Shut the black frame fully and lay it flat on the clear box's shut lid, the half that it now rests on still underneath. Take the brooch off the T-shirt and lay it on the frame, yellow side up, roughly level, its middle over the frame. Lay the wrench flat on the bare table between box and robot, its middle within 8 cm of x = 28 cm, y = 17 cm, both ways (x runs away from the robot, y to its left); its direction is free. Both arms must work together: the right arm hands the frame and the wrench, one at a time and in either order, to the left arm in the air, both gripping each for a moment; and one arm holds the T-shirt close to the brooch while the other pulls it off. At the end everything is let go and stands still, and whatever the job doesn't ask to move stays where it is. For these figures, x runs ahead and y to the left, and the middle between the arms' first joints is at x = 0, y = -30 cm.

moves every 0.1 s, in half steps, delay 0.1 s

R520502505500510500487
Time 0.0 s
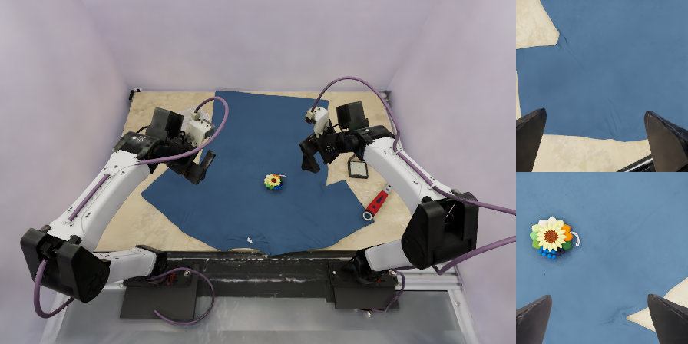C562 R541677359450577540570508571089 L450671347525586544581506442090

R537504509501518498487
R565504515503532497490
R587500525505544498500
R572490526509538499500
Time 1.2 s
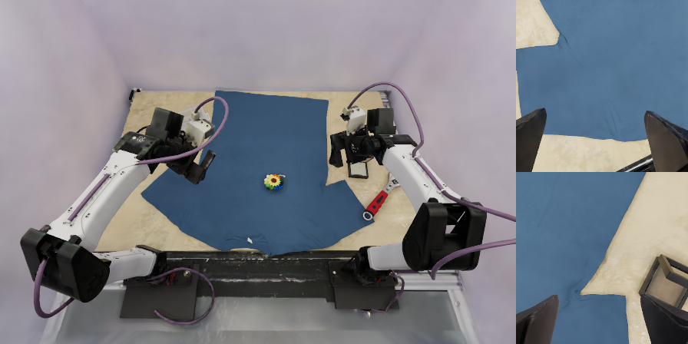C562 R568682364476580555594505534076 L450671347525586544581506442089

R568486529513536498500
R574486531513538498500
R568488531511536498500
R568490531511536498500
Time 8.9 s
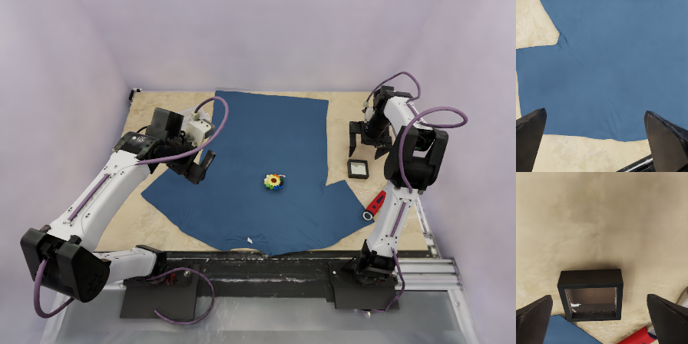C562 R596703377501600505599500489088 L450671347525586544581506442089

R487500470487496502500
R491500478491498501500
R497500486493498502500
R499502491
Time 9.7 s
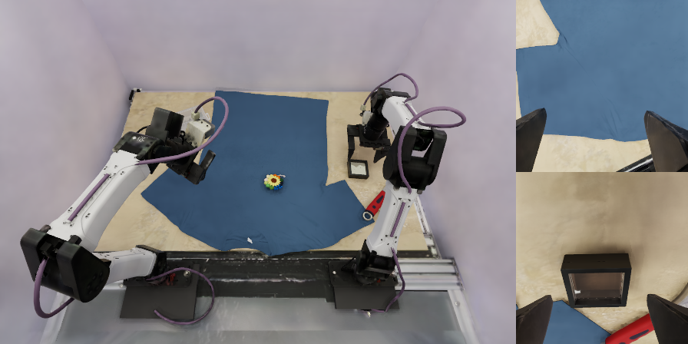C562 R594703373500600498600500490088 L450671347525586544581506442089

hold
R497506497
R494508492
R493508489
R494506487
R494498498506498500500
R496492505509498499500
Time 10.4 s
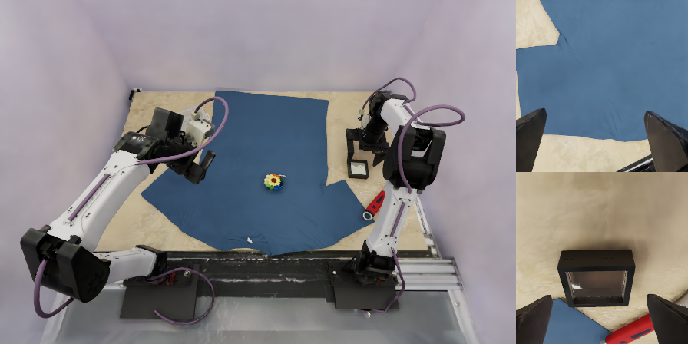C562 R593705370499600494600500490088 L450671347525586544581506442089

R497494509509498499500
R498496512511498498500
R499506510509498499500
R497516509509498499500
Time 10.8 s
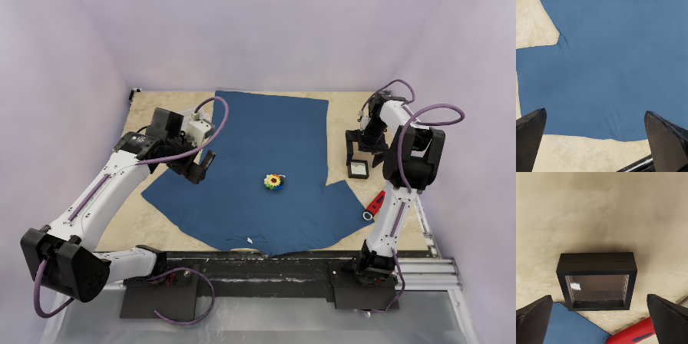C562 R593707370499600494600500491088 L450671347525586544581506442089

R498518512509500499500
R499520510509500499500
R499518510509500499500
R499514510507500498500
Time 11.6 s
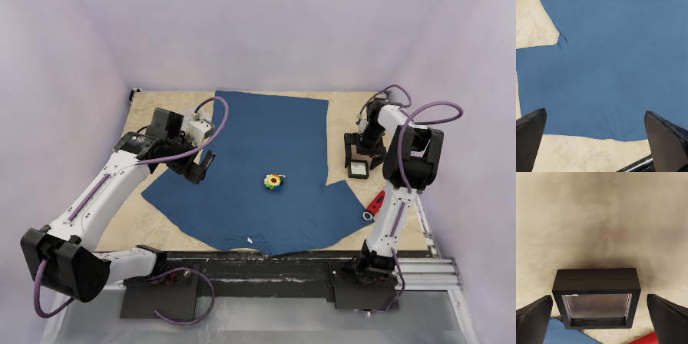C562 R593711370500600497600500491088 L450671347525586544581506442089

R497518503
R497516503
R497514503
R497512503
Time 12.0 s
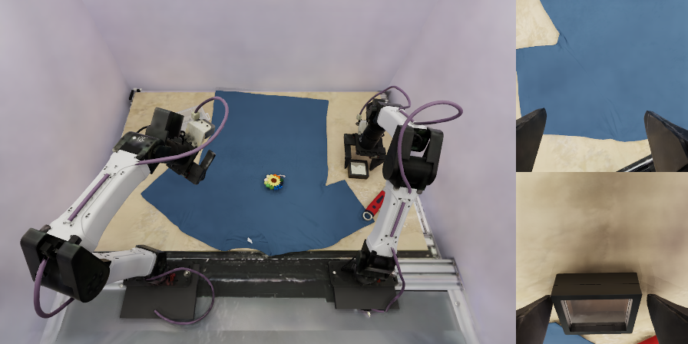C562 R593712371500600498600500491088 L450671347525586544581506442089

R497510503
R497510501
R496510501
R496510501
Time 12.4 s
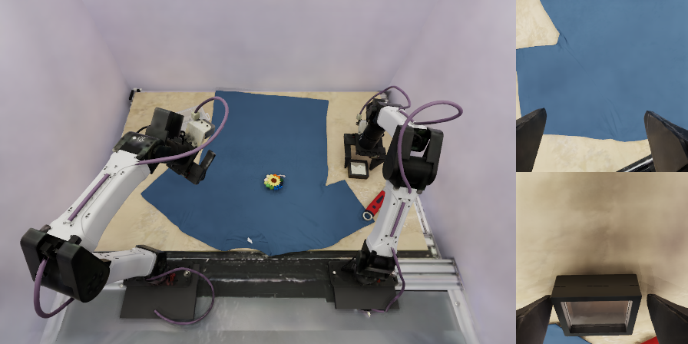C562 R593712371500600498600500491088 L450671347525586544581506442089

R497506501
R497504503
R497502503
R497502503
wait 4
R499502502500500500460
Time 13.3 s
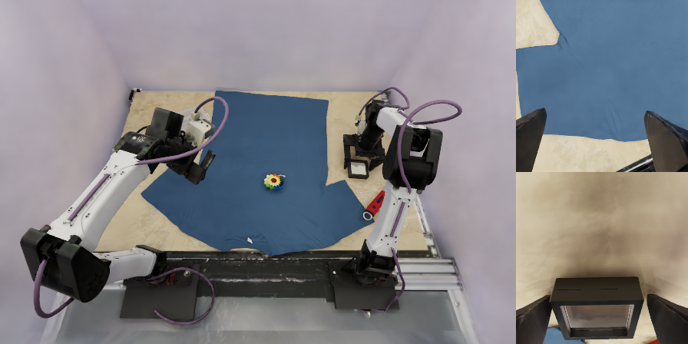C562 R593713371500600498600500491088 L450671347525586544581506442089

R499502502500500500460
R499502502500500500460
R500502500500500500460
R500502500500500500460
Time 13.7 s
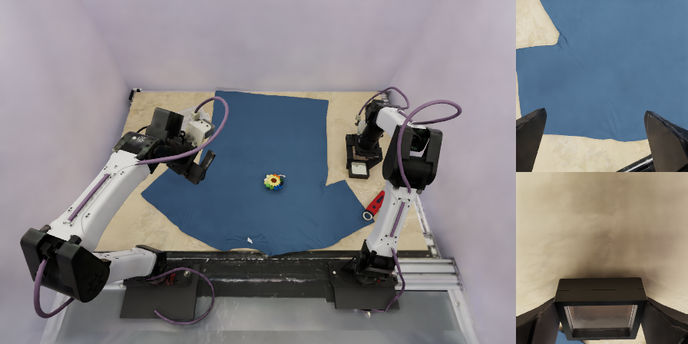C562 R593713371500600499600500491068 L450671347525586544581506442089

R500502500500500500460
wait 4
R500474500 L510502497503500497500
R500448500 L519506494506500496500
R484422496500502500490 L531508492509498493500
R470398496500504500490 L539506493512498490500
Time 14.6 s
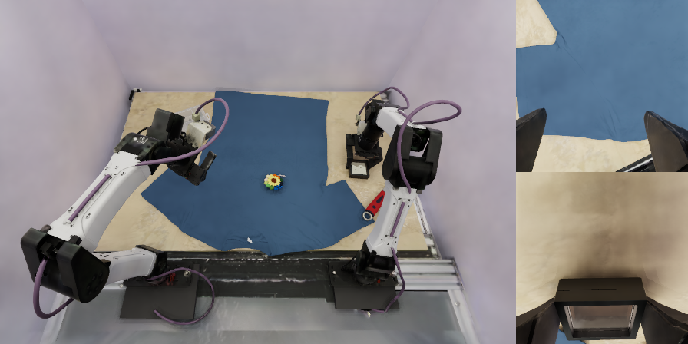C562 R593713371500600498600500491068 L451672346526586544581505442089

R460388492500506500490 L539500499517496489500
R442396484503510499490 L537498503517494489500
R429408479503516499490 L538498505519494490500
R416422474503520499490 L538498505517494487500
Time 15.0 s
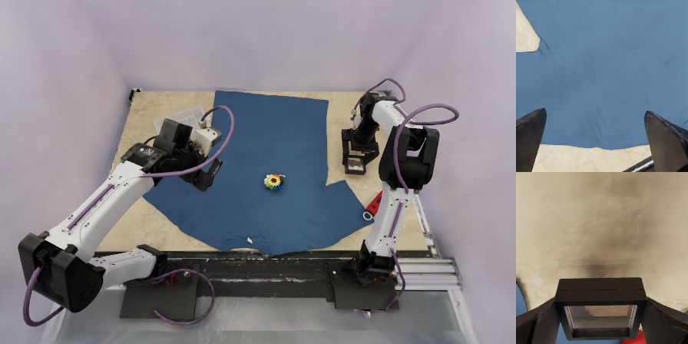C562 R586705372500600498600500491068 L457674343530584546581504441089

R410436468500522500490 L538500505519492488500
R411446464500522500490 L538498507519492488500
R414452461498524499490 L540496508519492488500
R415450463500524500490 L540494508520492486500
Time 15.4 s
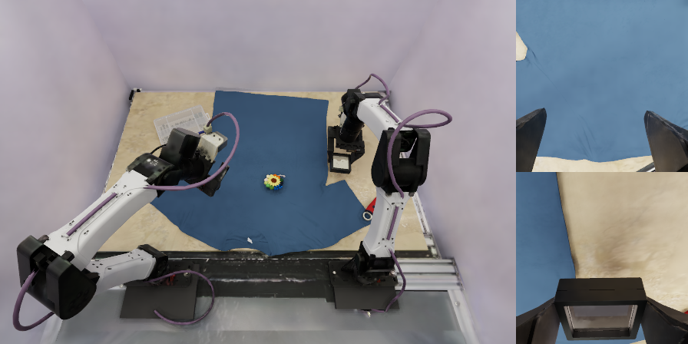C562 R573701370500600499599499487068 L461676341532580550581504442089

R415450465500526500490 L538496507520492486500
R417450466500526500490 L538496507520492486500
R445454470500522500490 L528490510517492489500
R447454470500522500490 L528490512517492489500
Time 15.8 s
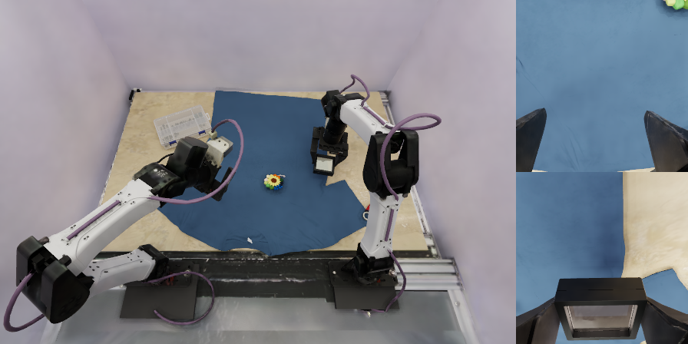C562 R558699367500600499598499481068 L466677340535576554582504443089

R442452471501522498490 L530490511517492487500
R429448468501522498490 L534496506517492487500
R446450474501518498490 L528494506515494488500
R442446477503518499490 L529490508517492489500
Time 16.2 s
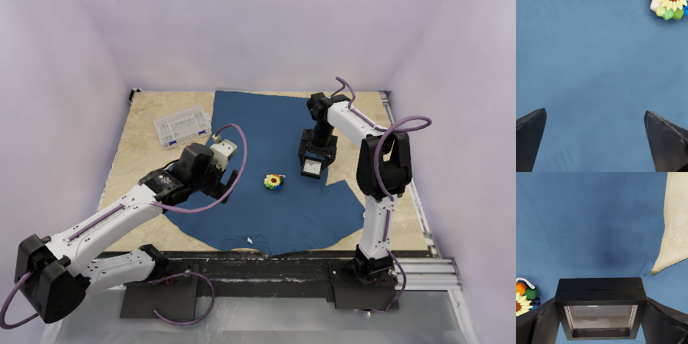C562 R545699364500600497597499474068 L471679339537573558582503443089

R441444485504522499490 L530488511517492487500
R430442488504524499490 L536492506518492485500
R419444484504522499490 L538494505518492485500
R414452480503522499490 L538492505520492486500
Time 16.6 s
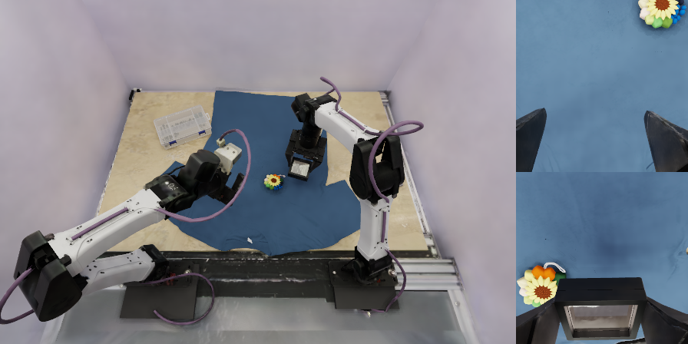C562 R534696362500600499595500469069 L475680338539569561583503444089

R419462477499524497490 L540490508521492484500
R453472483495522496490 L528488510517492487500
R453472483495522496490 L526488511515490486500
R449470482496522494490 L530490511516490485500
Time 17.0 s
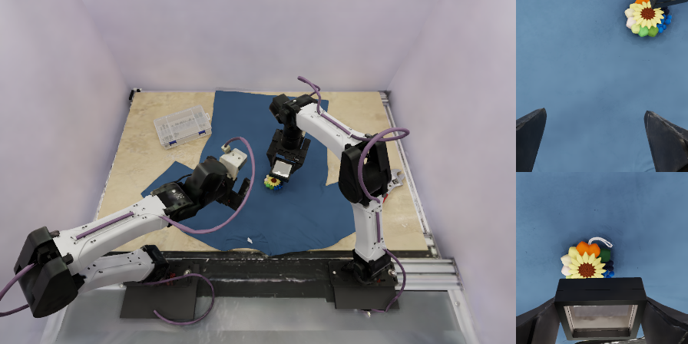C562 R519693359499600500593501464069 L480681337541564565583503445089

R437466481498522495490 L534494506516492485500
R449468482498516495490 L528498506515492488500
R461470480498516495490 L524496509512492490500
R476472485498516495490 L521492512512492490500
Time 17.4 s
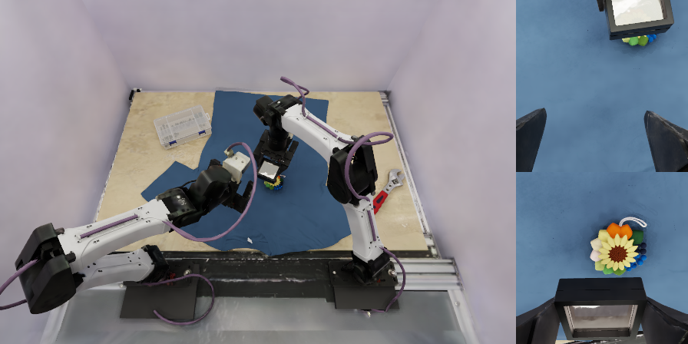C562 R508692357498600500591502459069 L484681336543560568584502445089

R480470491498516495490 L520494509512492490500
R482472491498514495490 L519496507512494491500
R485472488498512495490 L517496506509494493500
R494474487498510495490 L512494508509494493500
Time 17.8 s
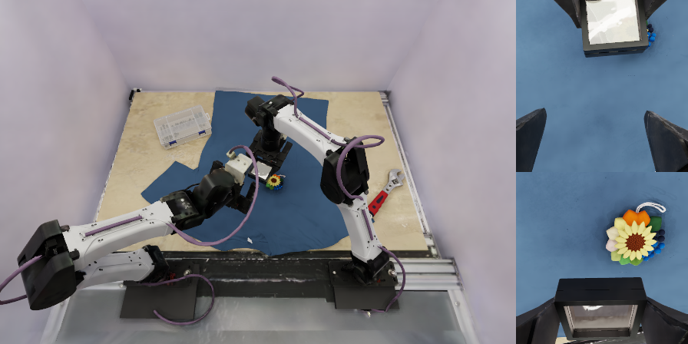C562 R503692357498600500589502454069 L486682336544557570584502446089

R500474489498510495490 L510494508509494493500
R501474492499508496490 L510494508509494493500
R498474493499508496490 L511494506506494494500
R494474492499508496490 L511494506506494494500
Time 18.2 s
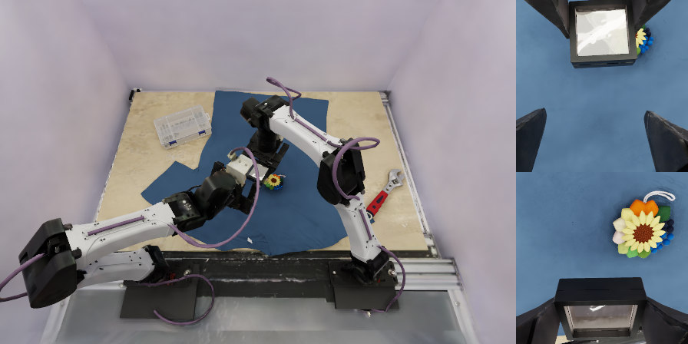C562 R500691356499600499588501452069 L487682336544555571585501447089

R496474492499506496490 L509496505506494494500
R504476495499506496490 L509494505506496494500
R512476496498506495490 L506494506506496494500
R514476497499506496490 L504496506506496496500
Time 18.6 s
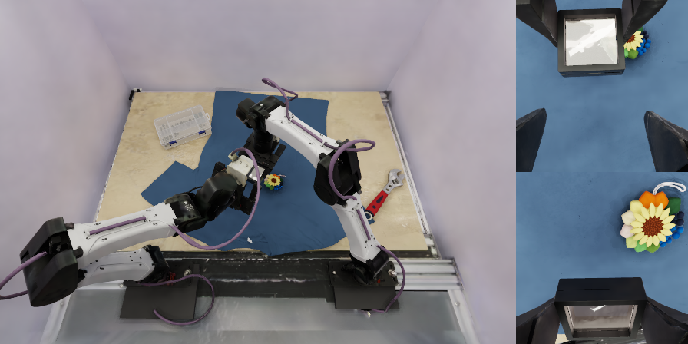C562 R498691355498600500588501452069 L488682336544554572585501447089

R514476497499506496490 L504496506506496496500
R516476497499504496490 L504496506505496498500
R513476498 L502496505
R511480500 L501498504
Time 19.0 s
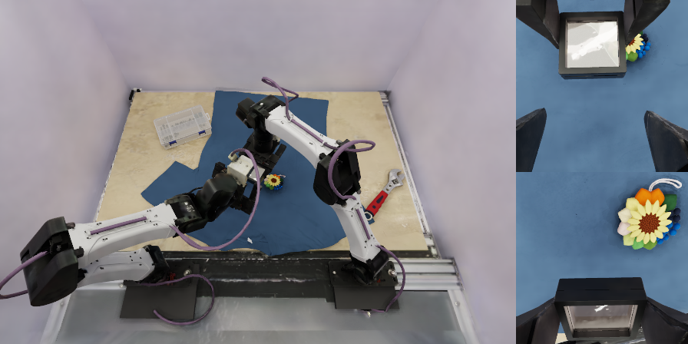C562 R498690354499600499587500451069 L489681336544552573585501448089

R511490500 L501498503
R509496499
R504496501
hold
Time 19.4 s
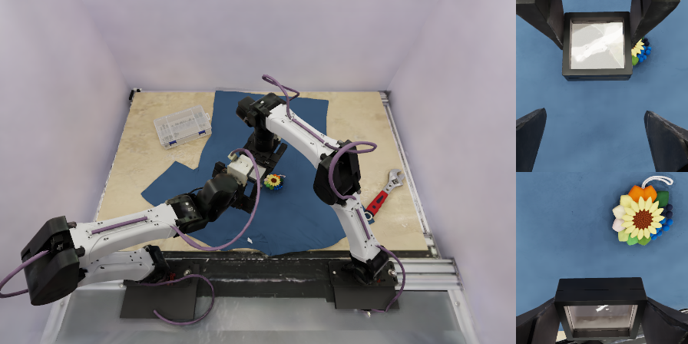C562 R499689354501600498587498450069 L489681337544551574586501449089

hold
hold
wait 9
L509508512
L517516525498498499500
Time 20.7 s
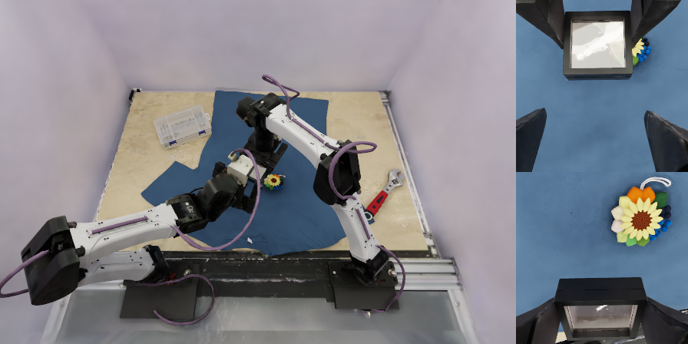C562 R499689354501600498587498450069 L489681337544551574586501449089

L524520539
L531508545
L533486550506500489500
L534468546509500486500
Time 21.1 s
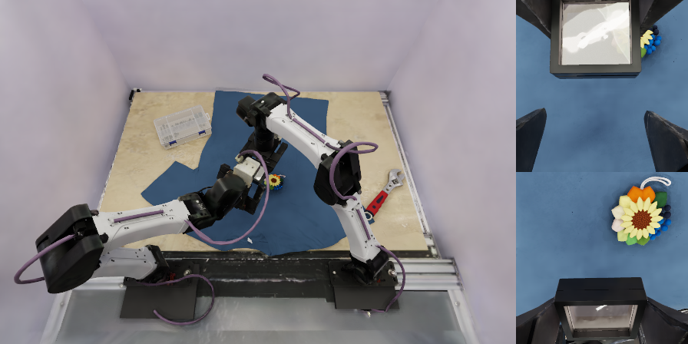C562 R499688354501600499587499450069 L490690339540557572586504449089

L533460544509502486500
L530462541508502488500
L524468539508502490500
L523470538507502492500
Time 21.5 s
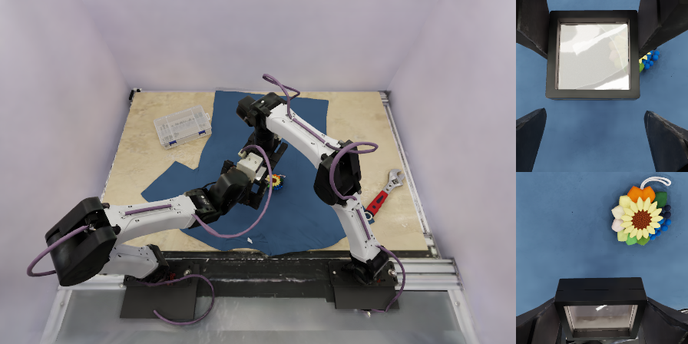C562 R499688354501600499587499450069 L493689342541555572587502450089

L518470532507502492500
L520468533509502493500
L520468533509502493500
L519470530508502494500
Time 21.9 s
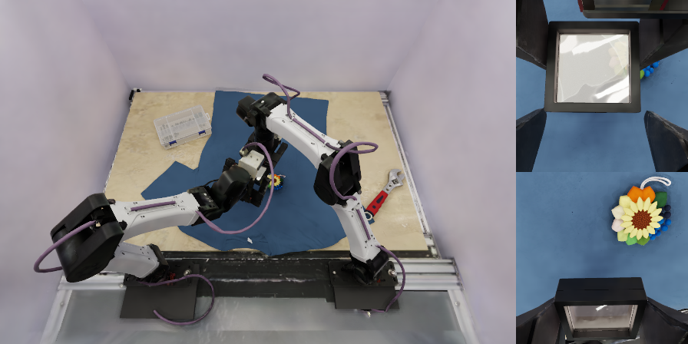C562 R499688354501600499587499450069 L494690344541555573587501450089

L516470527506502494500
L513468524506502494500
L511468523506502494500
L512468521506502494500
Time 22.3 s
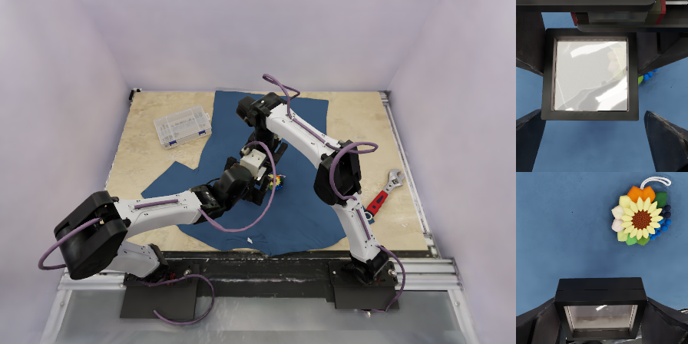C562 R499688354501600499587499450069 L495690345541555573587501450089

L510470520506502494500
L508474518506502494500
L507484511505502498500
L503492503
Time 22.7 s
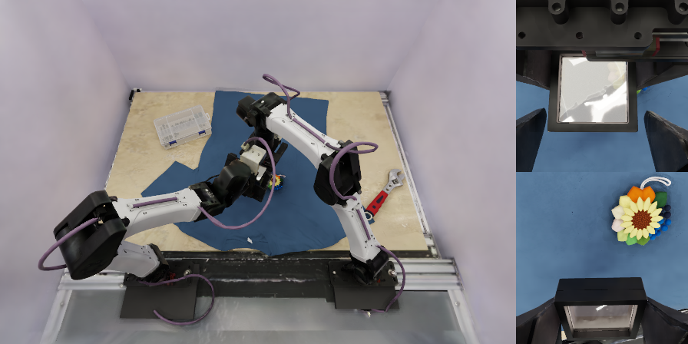C562 R499688354501600499587499450069 L496687347543553574586501450089

L504494501
hold
hold
hold
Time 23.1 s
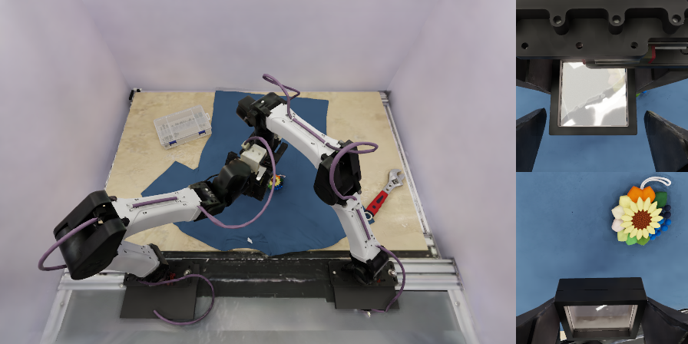C562 R499688354501600499587499450069 L496686348543552574586501449089

hold
L501500498501500498460
L501500498500500500460
L501500498500500500460
L501500498498500499460
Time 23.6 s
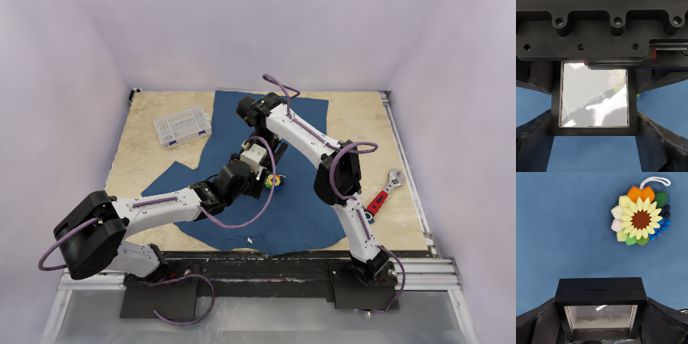C562 R499688354501600499587499450069 L496686348543552574586501449068

L500500500498500499460
L500502500498500499460
hold
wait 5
R500502500500500500521
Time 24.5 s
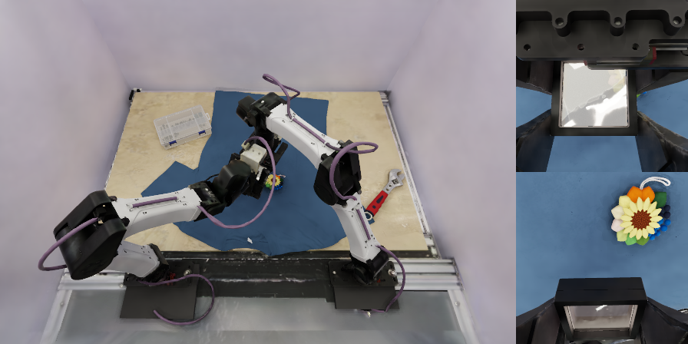C562 R499688354501600499587499450069 L496686348543552574586501449068

R500502500500500500521
R500502500500500500520
hold
L496502501
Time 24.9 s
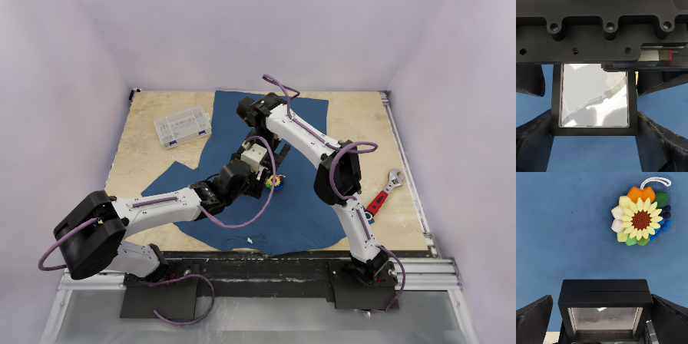C562 R499688354501600499587499450088 L497686348544551573586500448068

L496504501
L496504501
R506488508503500503500 L485504482
R511476517506500508500 L474504465
R527462527508502513500 L449504452499496502490
R542448536511502517500 L423504443501492503490
R539456533512500515500 L434506453501494503490
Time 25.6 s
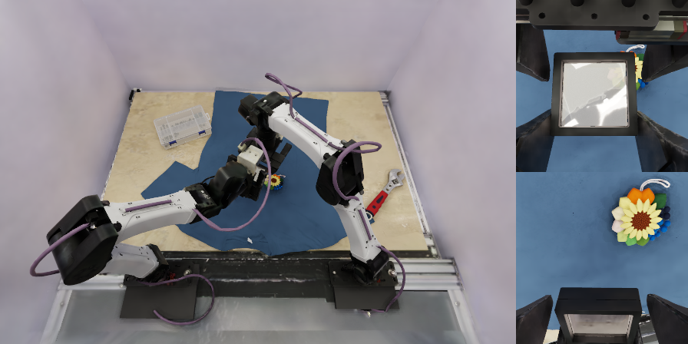C562 R500686355498600500586502449088 L494685345544551574586499449068

R550474520510500508500 L433510491501490504490
R556496503 L433516527497486508490
R565508498503498499500 L424518547497484509490
R569506503506500500500 L420514552497486509490
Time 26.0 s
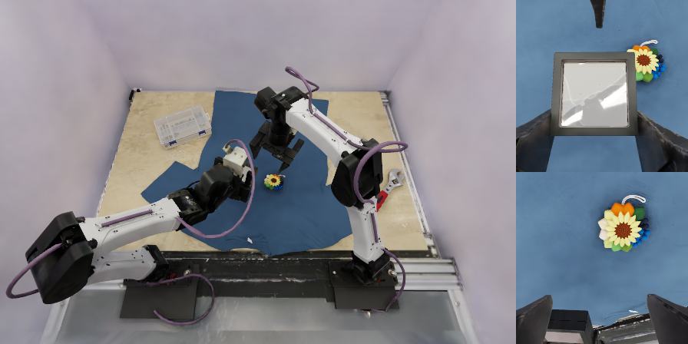C562 R509683356495600503585505447088 L485682345540549577589498455068

R571502509509500499500 L429510551497492508490
R572502507509500499500 L437504552498494506490
R571502509510500497500 L442498556500494506490
R575506510510500497500 L447492558501496504490
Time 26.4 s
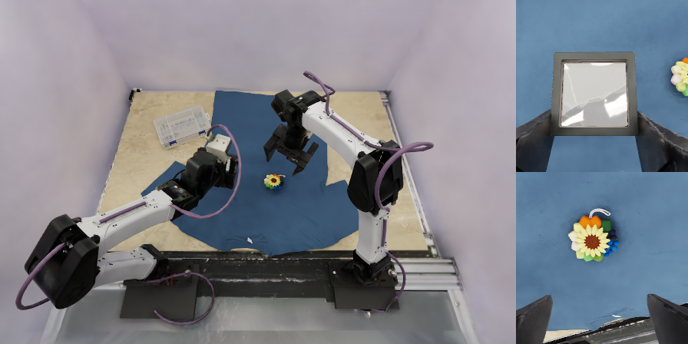C562 R520683355496600503583505445088 L472684355530551580594498466068

R578508509510500495500 L449486560501496503490
R579508509511500493500 L446486561501496503490
R579508509511500493500 L446488561501496503490
R578508509509500493500 L449490560501496504490
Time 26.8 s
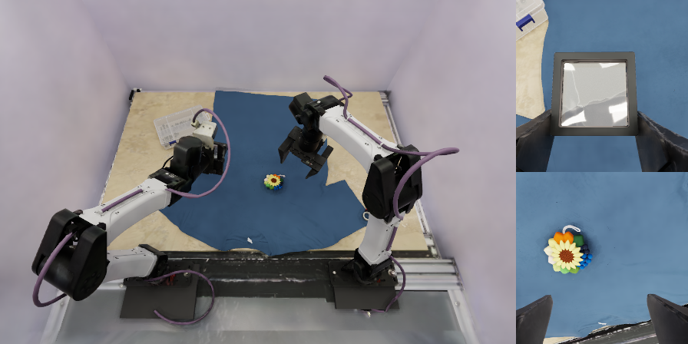C562 R531685353497600505582505443088 L461682366523552582597498474068

R580510507509500493500 L449490560501496504490
R581510506507498492500 L448488562502496505490
R583512506508498490500 L446488561503494503490
R583510506508498490500 L444488563501494503490
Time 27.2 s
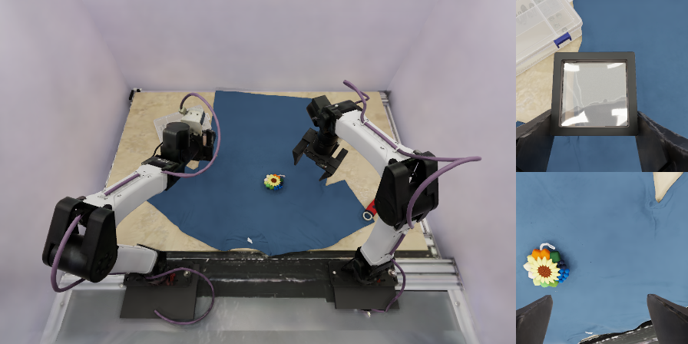C562 R542686352499600507580505440088 L451681376516552584598499482068

R583512504508498490500 L445488563501494503490
R584512503508498490500 L445486565503494503490
R584510503508498490500 L445488563501494504490
R583510504508498490500 L446490561501494504490
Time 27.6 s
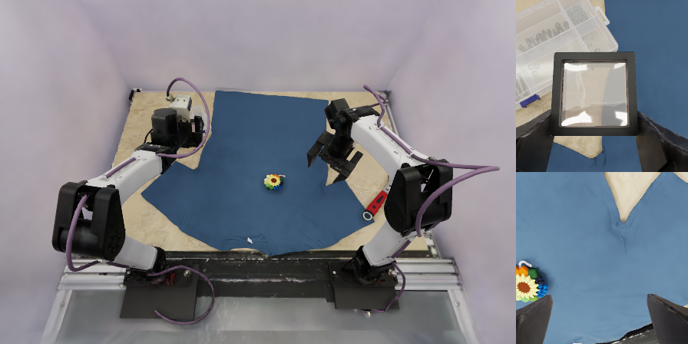C562 R554687351501600508579504439088 L441679387510552585599498489068

R583510504506498489500 L445490563501494504490
R590514503506500489478 L447490558501494504490
R597516501506500489478 L449494554499494504490
R589516500506498489483 L460496541499496504490
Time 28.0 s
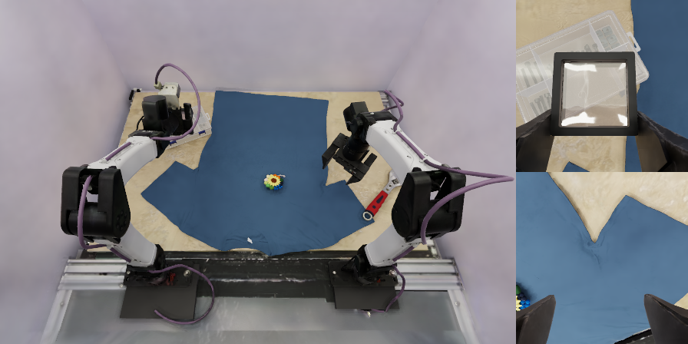C562 R566689350504599510577504436075 L431677398503551586600499497068

R591516501506498489500 L472498530499498504490
R591516501506496489500 L480500520
R589516502506496489500 L488500517499502504490
R594518500506498489500 L492498512
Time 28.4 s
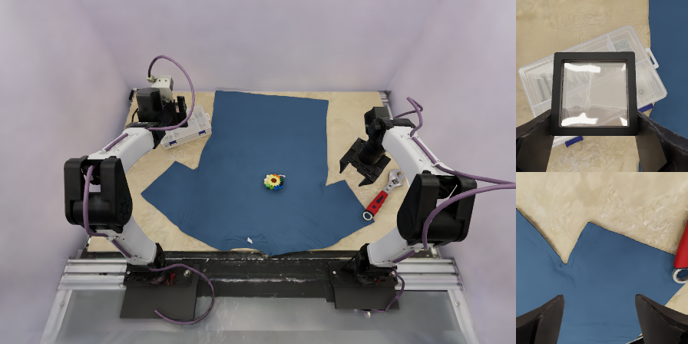C562 R578691348506599511575503434066 L426677403500551586600499501068

R596518500507496487500 L498500506
R589516500504496489500
R594516500504498489500
R591516501504496489500
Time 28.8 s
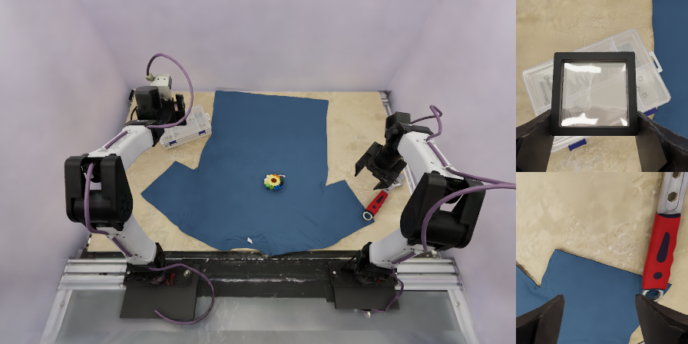C562 R591693347509599513573502432066 L425677404499551586600499502068

R589518500504496489500
R566518500501496490500
R556518503501494492500
R548518502500494494500
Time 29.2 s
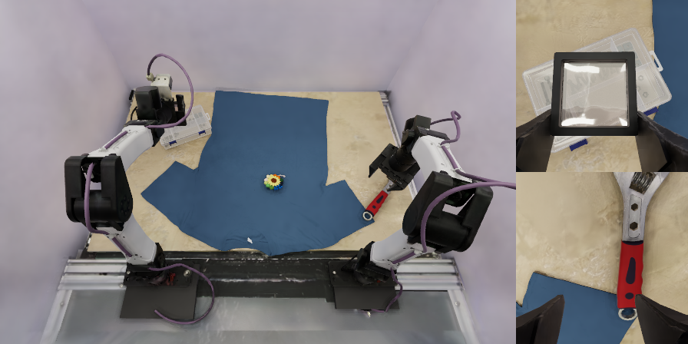C562 R602694346512598516572502431066 L425677404500552586600500500068

R551520501498496493500
R547522500498498495500
R539522499
R532522501
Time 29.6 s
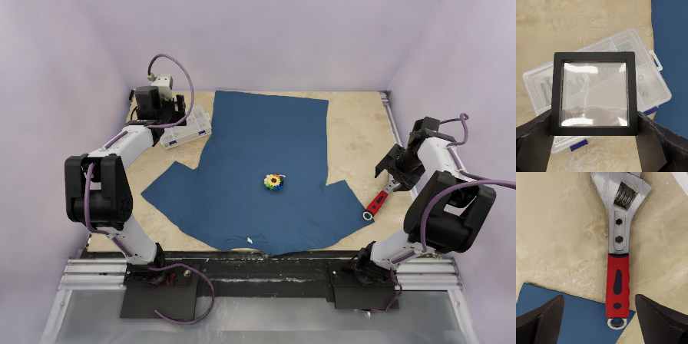C562 R607694346514597517572502431066 L425677404500552586600501499068

R530520500
R527522501497498497500
R529520502
R531520503
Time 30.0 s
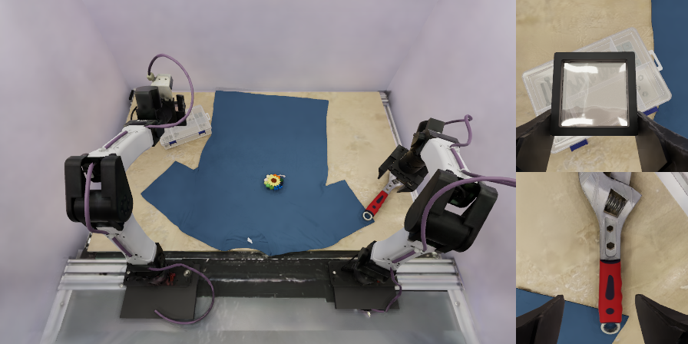C562 R610695345515597517572501431066 L425677404500552586600501499068

R525520501
R521520501
R516516504
R513516505
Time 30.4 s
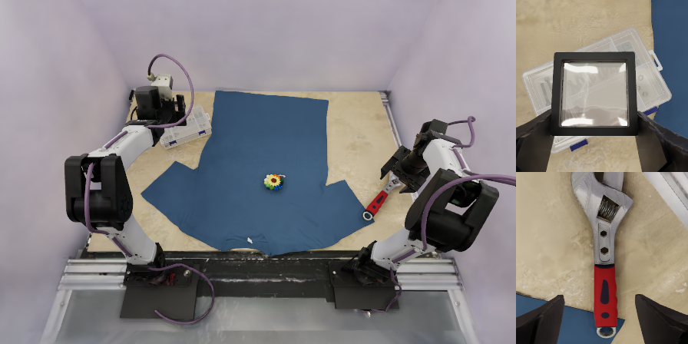C562 R612695345516597517572501430066 L425677404500552586600501499068

R514516503
R513516505
R511514504
R509506505
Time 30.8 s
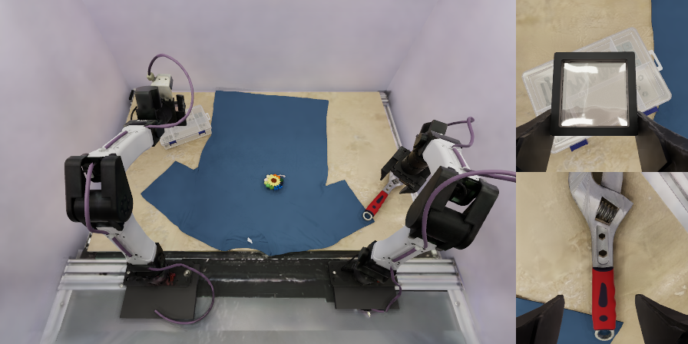C562 R612697345515598516572500431066 L425677404500552586600501499068

R507500505
R505496504
R504496501
R502496501
